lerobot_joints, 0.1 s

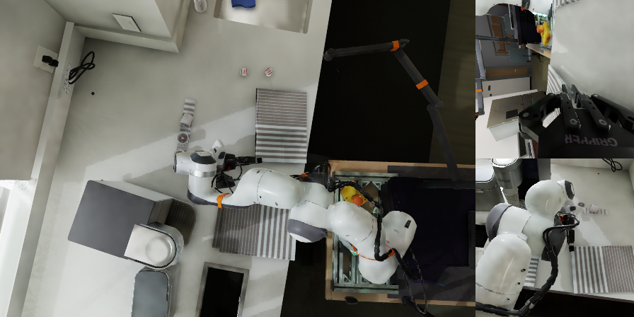R joints -29 56 13 -68 -34 62 70, 430 -288 43, -90 -9 -44, 43 4 -90, 16. Camera 508 -186 1429, 0 -8 -100, -100 -4 0
{"j1.pos": -28.7, "j2.pos": 55.7, "j3.pos": 13.5, "j4.pos": -67.5, "j5.pos": -33.8, "j6.pos": 61.6, "j7.pos": 70.1, "grip.pos": 18}

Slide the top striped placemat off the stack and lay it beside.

{"j1.pos": -30.0, "j2.pos": 54.0, "j3.pos": 14.6, "j4.pos": -70.3, "j5.pos": -31.9, "j6.pos": 66.8, "j7.pos": 72.0, "grip.pos": 38}
